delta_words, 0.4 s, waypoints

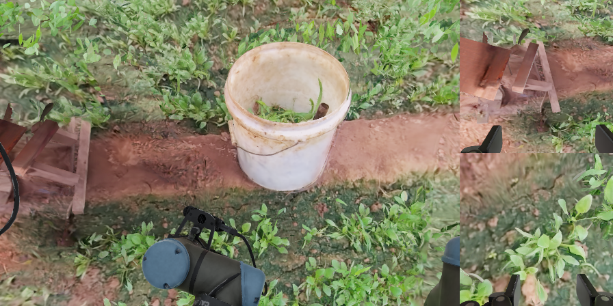R -56 938 281, 17 92 36, 91 0 -42, 58. L -419 592 319, 5 88 47, 100 -2 -7, 88. Camera 1014, 0 87 50, 100 0 0

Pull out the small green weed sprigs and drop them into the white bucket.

R right 10 down 28 near 22 tipaway 1 tipright 1 open 1
